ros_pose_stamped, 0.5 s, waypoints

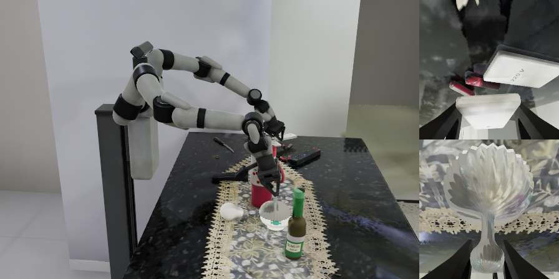R 520 -411 136, 34 -1 -94, 5 100 0, 25. L 562 346 54, 35 37 -86, -68 74 4, 46. Camera 438 -1755 800, -9 93 -34, 100 10 0
right_pose: {position: {x: 0.5204, y: -0.4112, z: 0.1358}, orientation: {x: 0.027, y: 0.985, z: -0.002, w: 0.171}}
right_gripper: {position: 0.0255}
left_pose: {position: {x: 0.5620, y: 0.3460, z: 0.0540}, orientation: {x: -0.345, y: 0.901, z: 0.113, w: 0.235}}
left_gripper: {position: 0.0456}

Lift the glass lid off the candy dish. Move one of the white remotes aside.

right_pose: {position: {x: 0.4083, y: -0.4934, z: 0.1386}, orientation: {x: 0.028, y: 0.984, z: -0.006, w: 0.173}}
right_gripper: {position: 0.0120}
left_pose: {position: {x: 0.4707, y: 0.2497, z: 0.0567}, orientation: {x: -0.346, y: 0.894, z: 0.124, w: 0.255}}
left_gripper: {position: 0.0397}
